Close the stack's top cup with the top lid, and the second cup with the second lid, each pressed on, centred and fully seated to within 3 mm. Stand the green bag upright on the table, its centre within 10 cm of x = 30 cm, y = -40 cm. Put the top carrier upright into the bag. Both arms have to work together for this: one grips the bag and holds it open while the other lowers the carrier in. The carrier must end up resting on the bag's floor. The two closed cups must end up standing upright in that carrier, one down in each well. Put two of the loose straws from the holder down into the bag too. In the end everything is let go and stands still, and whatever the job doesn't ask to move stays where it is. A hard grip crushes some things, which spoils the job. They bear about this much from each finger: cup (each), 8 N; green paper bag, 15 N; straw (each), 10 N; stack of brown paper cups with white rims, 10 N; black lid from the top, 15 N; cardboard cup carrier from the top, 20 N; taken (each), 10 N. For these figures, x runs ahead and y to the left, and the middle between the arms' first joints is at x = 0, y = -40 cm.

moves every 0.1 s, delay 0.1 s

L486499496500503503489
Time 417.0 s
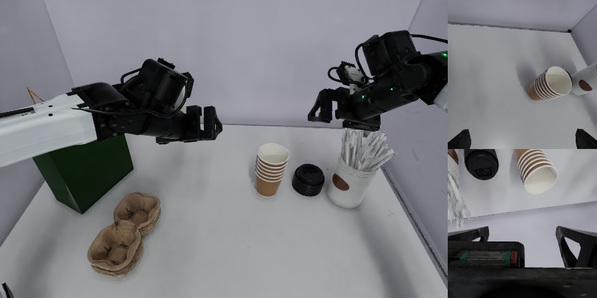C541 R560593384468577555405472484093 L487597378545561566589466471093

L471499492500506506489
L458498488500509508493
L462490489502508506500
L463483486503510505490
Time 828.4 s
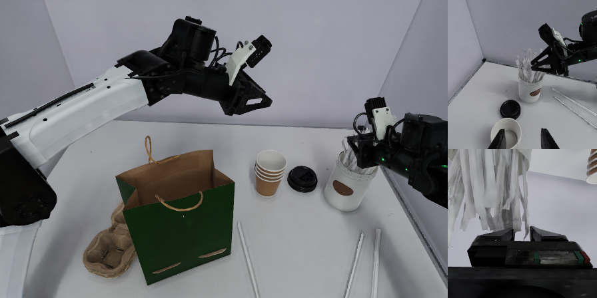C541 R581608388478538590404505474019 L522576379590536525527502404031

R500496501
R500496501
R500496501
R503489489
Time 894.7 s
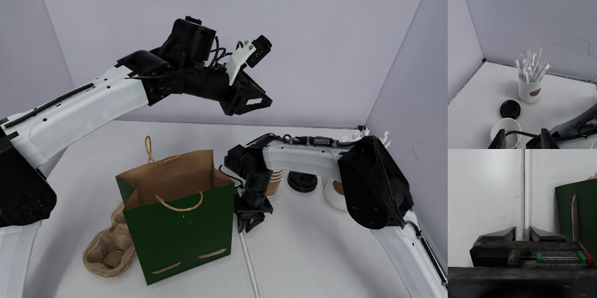C541 R515667358483596476404478482017 L522576379590536525527502404031

R500499500
hold
R500498500
R500498500
R499496501
R497494501
R496494502
R495495503
R493497504
R494500504
R495503503
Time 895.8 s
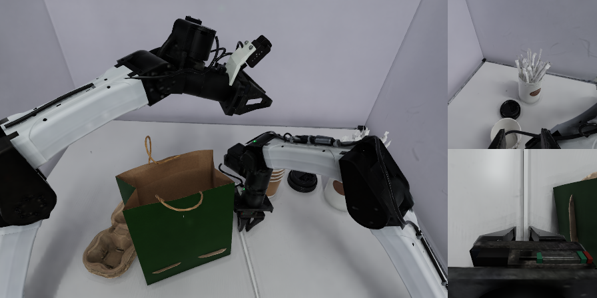C541 R515665358483596476404479482017 L522576379590536525527502404031

R495505502
R495505502
R495506502
R495507503
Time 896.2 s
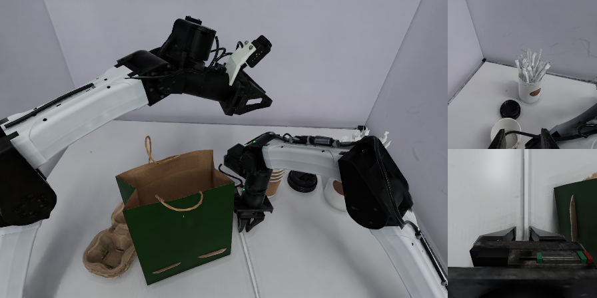C541 R515666358484596476404479482017 L522576379590536525527502404031

R495508503
R495509503
R495509503
R495508503
R495507502
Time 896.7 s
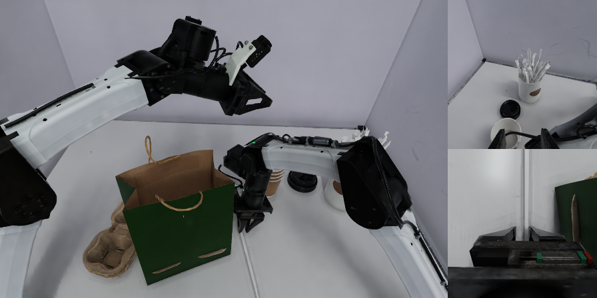C541 R515667358484596476404479482017 L522576379590536525527502404031

R495507502
R495507502
R495507502
R496507502
R497507501
R497507501
R497507501500500500490
R497507501500499500490
R497506501500499500494
R497505501
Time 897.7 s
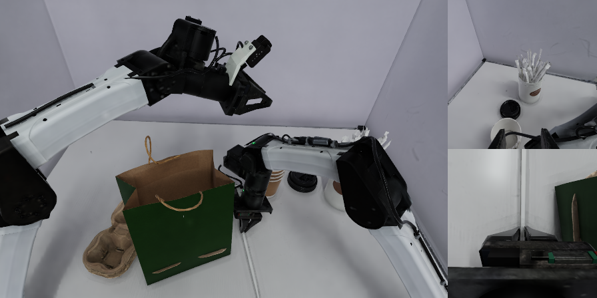C541 R515667358483596476404479482005 L522576379590536525527502404031

R497505501
R497505501
R497505501
R497505501
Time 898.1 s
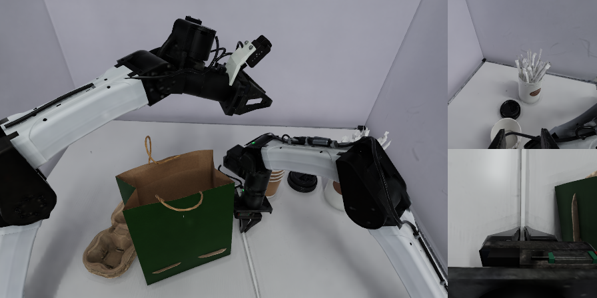C541 R515667358484596475404479482005 L522576379590536525527502404031

R497505501
R497506501
R497505501
R497505501
R497505501
R497505501
R501495498501500500500
R504484496502500500500
R510472493504500500500
R516460491506500500500
R529444491513501500500
R538429496521502501500
R530436501520502502500
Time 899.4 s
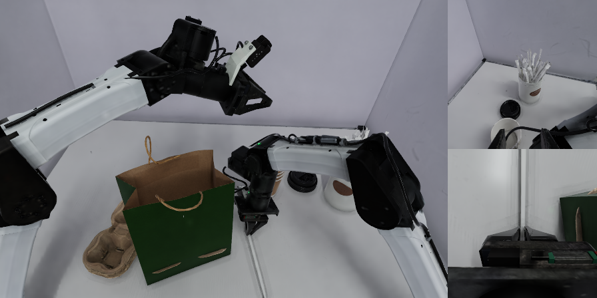C541 R520663354486596477404481481005 L522576379590536525527502404031

R532434507524503503500
R537440509525503501500
R552443503526504498500
R556433503529504499500
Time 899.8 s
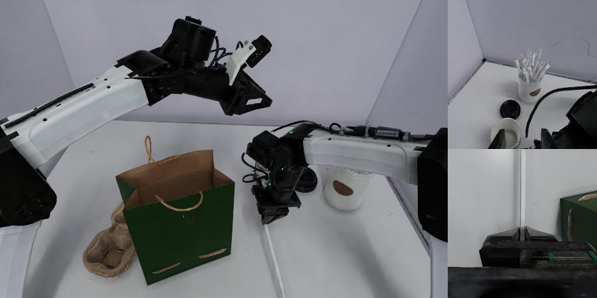C541 R529647352484599495404483478005 L522576379590536525527502404031

R556426508532505500500
R542444511526504500500
R543448512525504498500
R543449513525504497500
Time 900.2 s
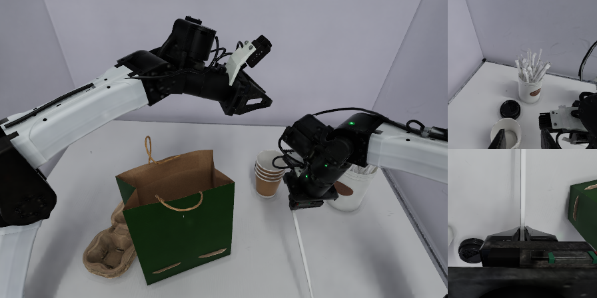C541 R542629351482596520404486478005 L522576379590536525527502404031

R549441513527504496500
R549425517530504497500
R539440513524504497500
R537441514523504496500
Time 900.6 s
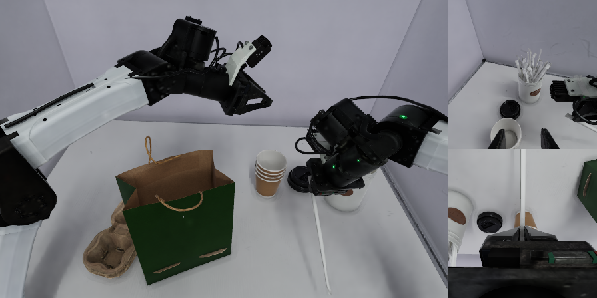C541 R551615354482590540403491478005 L522576379590536525527502404031

R533436519524504496500
R535422523527504497500
R529429519524504498500
R530426518525504498500
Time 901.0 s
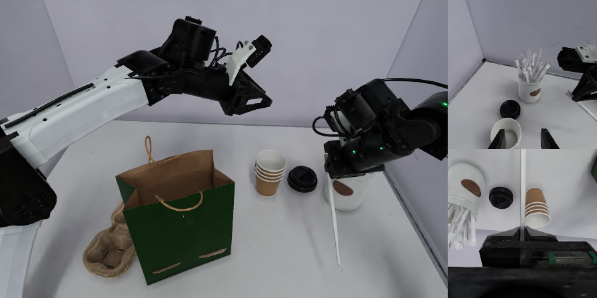C541 R557601359485582555402496478005 L522576379590536525527502404031

R531427517524504497500
R535418520527505497500
R530431515523505498500
R530429514524505498500
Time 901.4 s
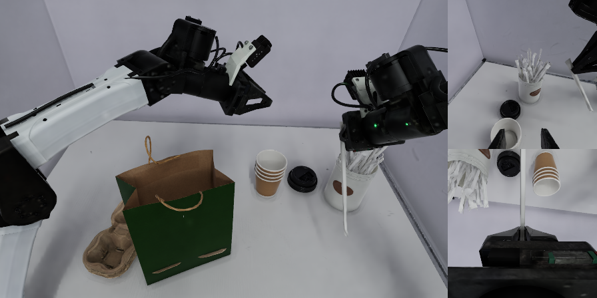C541 R562585364486571569402501479005 L522576379590536525527502404031

R530425515525505498500
R527433513523505500500
R529424516526505500500
R526432522527505499500
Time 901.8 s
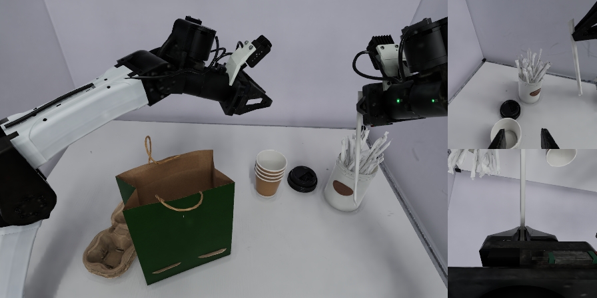C541 R567571369488560579402505481005 L522576379590536525527502404031

R527427530532506499500
R521437532531506500500
R516451528527505500500
R512464522522504500500
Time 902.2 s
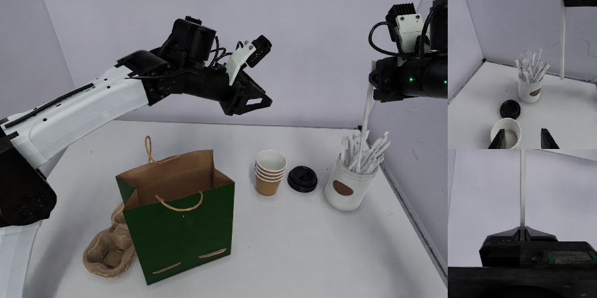C541 R571559376490543590402508485004 L522576379590536525527502404031

R511474517517504500500
R512474513516504500500
R512474511515504501500
R512476510514504501500
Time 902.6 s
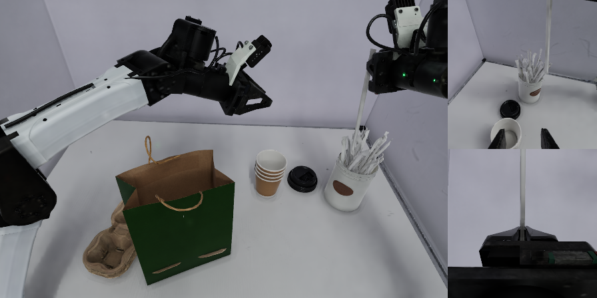C541 R571556382490533594402511486004 L522576379590536525527502404031

R512477509513504501500
R511478507512504501500
R511479505510504501500
R511481502509503501500
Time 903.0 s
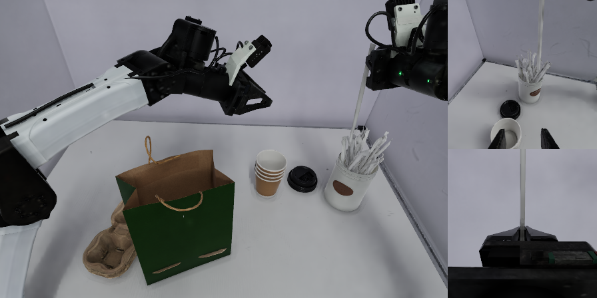C541 R571555385491528596401511487004 L522576379590536525527502404031

R511483501508503500500
R511484500507503500500
R511485499506503500500
R510485498506503501500
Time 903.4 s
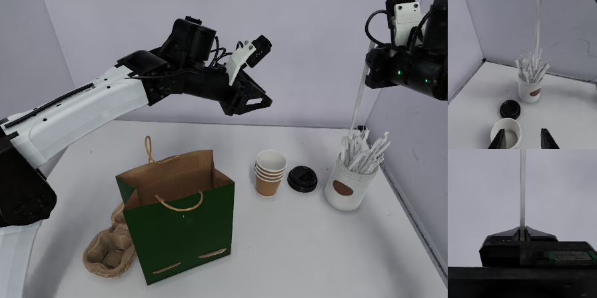C541 R571554386491525596401512488004 L522576379590536525527502404031

R508487497505503501500
R505490495503502501500
R504493495
R503496496
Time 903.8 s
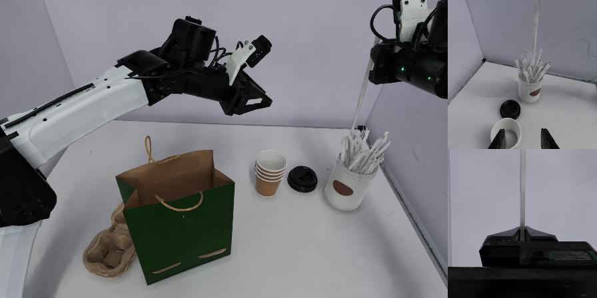C541 R573551386493522597401511491004 L522576379590536525527502404031

R501498498
hold
hold
hold
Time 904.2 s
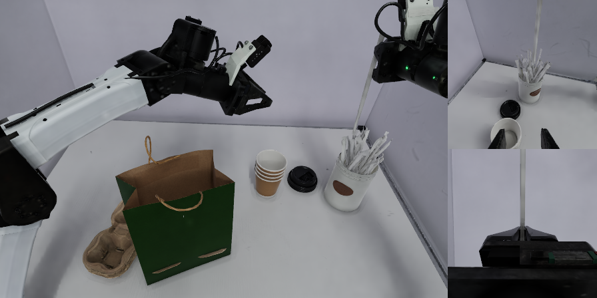C541 R574550385494520598401511491004 L522576379590536525527502404031

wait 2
R502511503
R505520506501499500500
R505529506
R503531505
R499523502503497501500
R498518501505497502500
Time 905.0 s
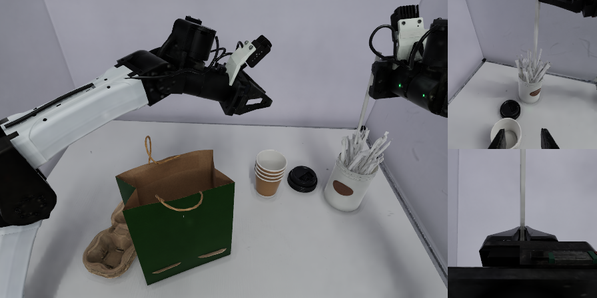C541 R577561387497524597401512493004 L522576379590536525527502404031

R498509500505497502500
R498509500504497501500
R498508501504497501500
R499512500503498501500
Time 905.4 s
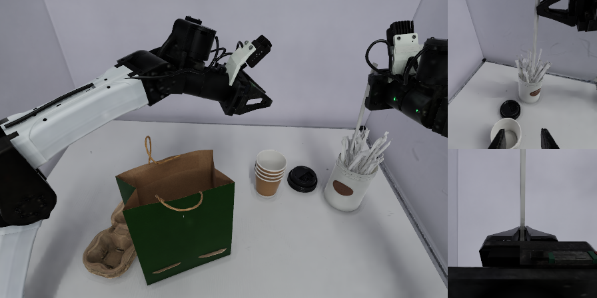C541 R577566387496522597401512493004 L522576379590536525527502404031

R499509500503498501500
R498507501503498501500
R498505500503497501500
R498507500503497501500
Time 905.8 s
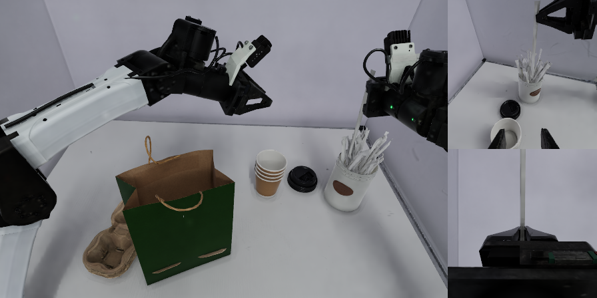C541 R577569387496522597401512494004 L522576379590536525527502404031

R499508500502497501500
R498508500502497500500
R498507500502498500500
R497505499502498500500
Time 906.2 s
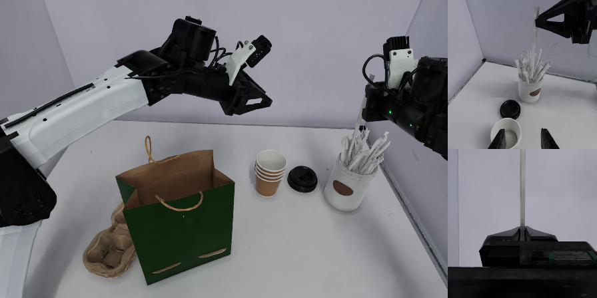C541 R578572387496522598401511493004 L522576379590536525527502404031

R497502499502498500500
R497500499502497501500
R497499499502497501500
R497500499502497500500
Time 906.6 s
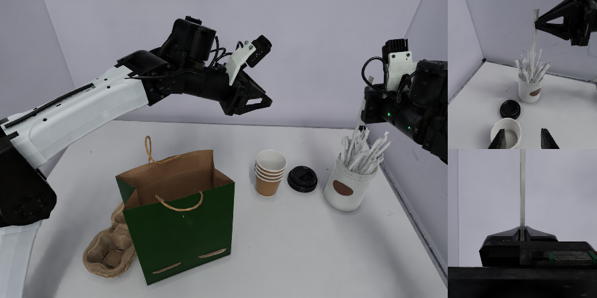C541 R578573387496521598401511493004 L522576379590536525527502404031

R497501499
R498501499
hold
hold
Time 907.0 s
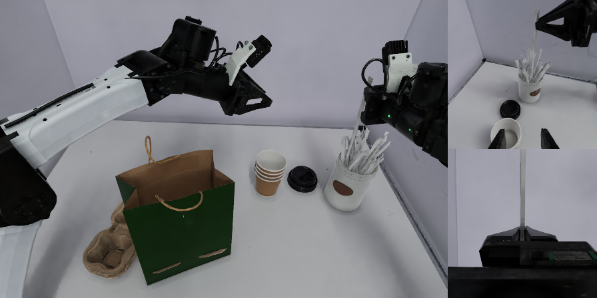C541 R577573387494520598401511492004 L522576379590536525527502404031

hold
hold
hold
hold
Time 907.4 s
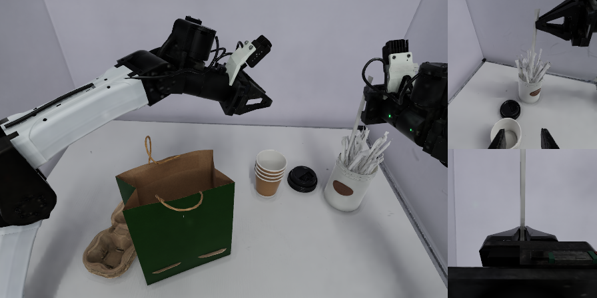C541 R577573387493519598401511491004 L522576379590536525527502404031

R500504500499501500500
R500507500500502500500
R500510500500503500500
R500510500500504501500
R501507500501505501500
R501503500502505501500
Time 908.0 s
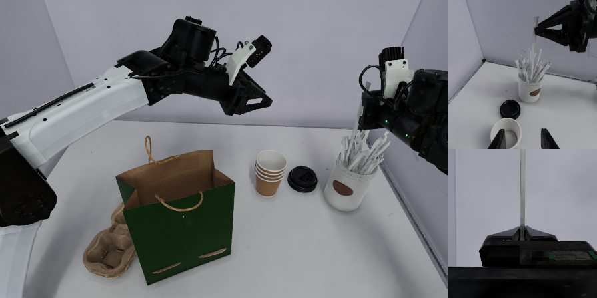C541 R578576387495521598401512492004 L522576379590536525527502404031

R500504499502504501500
R498505499501504502500
R499506499501505502500
R498506499501505502500
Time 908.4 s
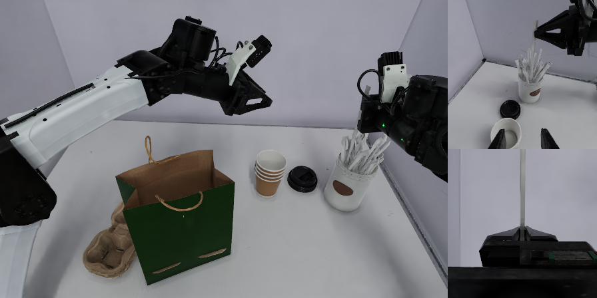C541 R578579387498520598401513495004 L522576379590536525527502404031

R499508499501505502500
R499508499501506502500
R499508499501506502500
R499508500501507503500
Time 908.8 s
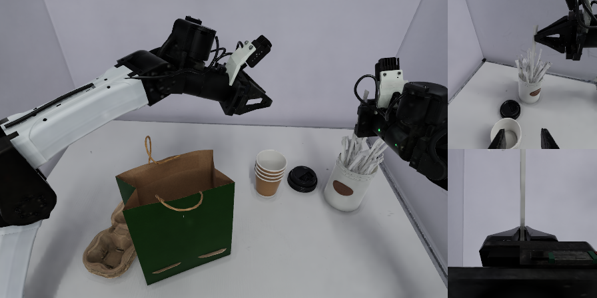C541 R578581387501520598401513498004 L522576379590536525527502404031

R500508500501508503500
R501510501500509503500
R500512502500509502500
R500514502499509502500
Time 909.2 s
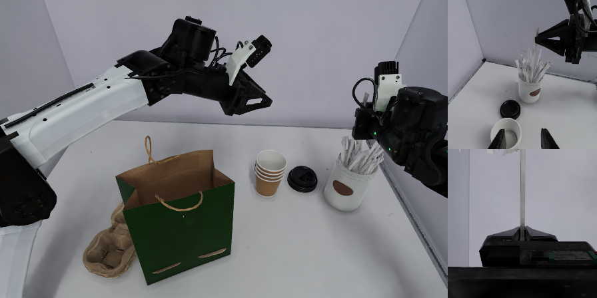C541 R579582386505518598401512503004 L522576379590536525527502404031

R500517503499509501500
R500517503498509501500
R500516503499508501500
R500515502499508502500
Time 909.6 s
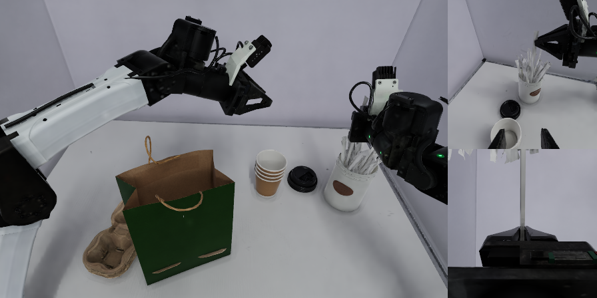C541 R579585386511518598401511509004 L522576379590536525527502404031

R500516502499509502500
R499517502498509501500
R499517502498509501500
R500518502498509501500
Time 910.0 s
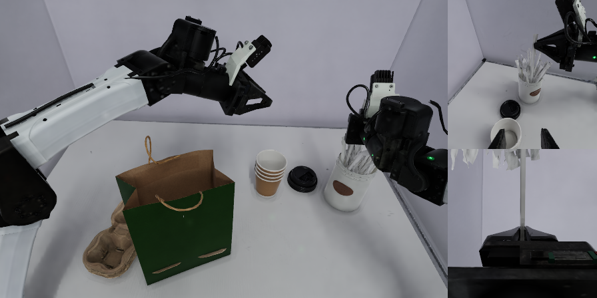C541 R580587387517518597402511515004 L522576379590536525527502404031

R500518501499509501500
R500518501499510501500
R500518501499510501500
R500517501498509501500
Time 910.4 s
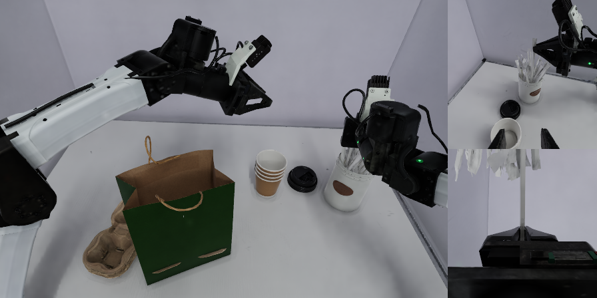C541 R580590387523518596403510521004 L522576379590536525527502404031

R500518500498509501500
R500518500498508501500
R499519500498508501500
R499519500498508500500
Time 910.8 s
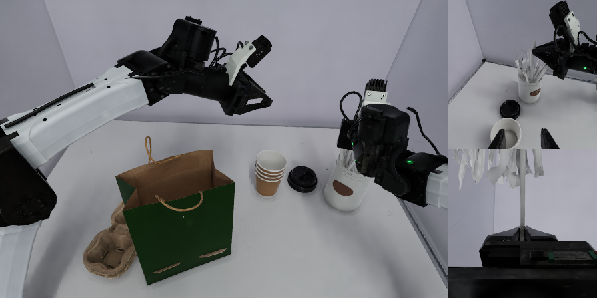C541 R581593387529518594404509527004 L522576379590536525527502404031

R499519500498508500500
R499519499499508500500
R500519499499508500500
R499519499499508500500
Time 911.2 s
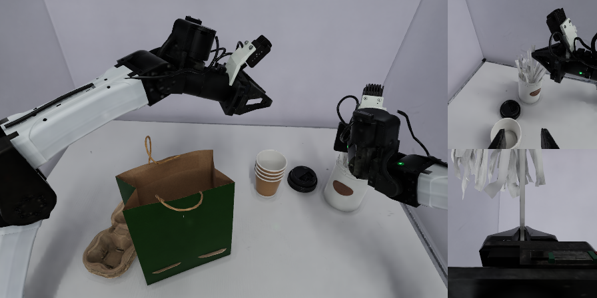C541 R581596388533518592406509532004 L522576379590536525527502404031

R499516499499507500500
R499517498498506500500
R499518498498505500500
R498520498498504499500
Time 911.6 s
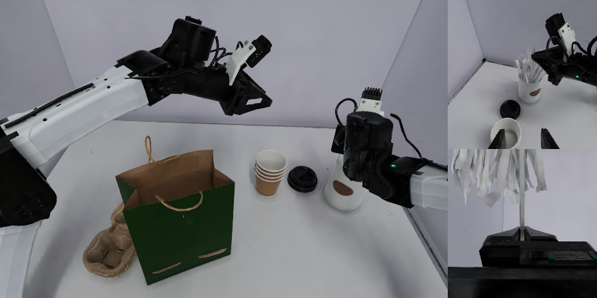C541 R581597388537518591407508536004 L522576379590536525527502404031

R497522498497503499500
R497524498497503499500
R498524498496503498500
R498524498496503498500
